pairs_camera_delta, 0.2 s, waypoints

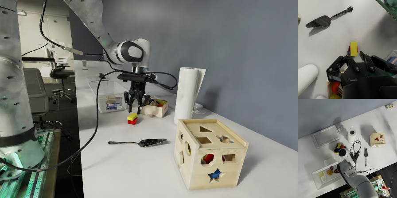R -72 62 746, -14 99 8, -92 -16 36, 46. Camera 350, 5 -95 -31

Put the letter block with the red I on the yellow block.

position x=+44 y=-53 z=+17 rotation rx=+21.4 ry=+13.4 rz=+1.3 grip=-1
